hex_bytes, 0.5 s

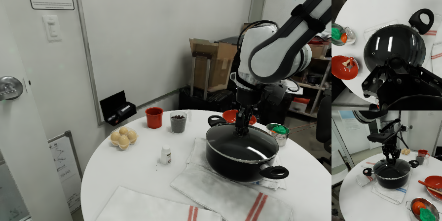R 273 376 589, 3 100 -4, -60 -2 -80, 47. Camera 525, 0 45 89, 100 -1 0

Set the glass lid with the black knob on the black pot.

80A7FF81E800800800EC0
